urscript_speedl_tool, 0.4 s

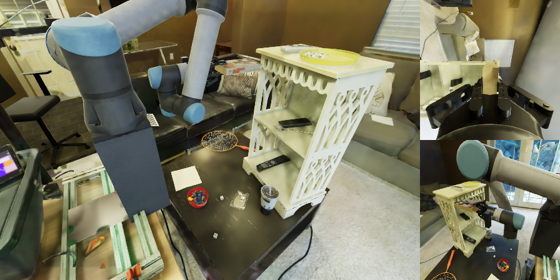R 47 216 821, 91 0 42, 0 -100 0, 28. Camera 907, -2 58 81, 100 3 0

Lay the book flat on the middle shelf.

speedl(in_tool([-0.022, -0.268, 0.017, -0.01, -0.06, -0.01]), a=5)
rq_move(255)
